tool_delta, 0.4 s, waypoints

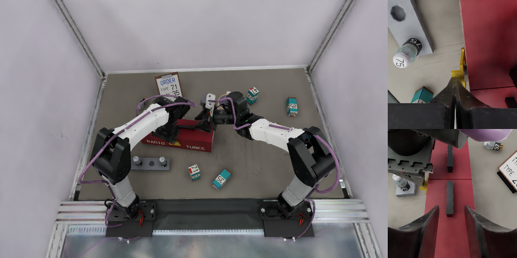R -26 793 475, -96 25 16, 17 0 99, 37. L -135 864 424, -28 96 7, 31 2 95, 0. Camera 965, -4 87 49, 100 5 0

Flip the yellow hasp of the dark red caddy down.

R500500500500500500499 L488474528501501504500
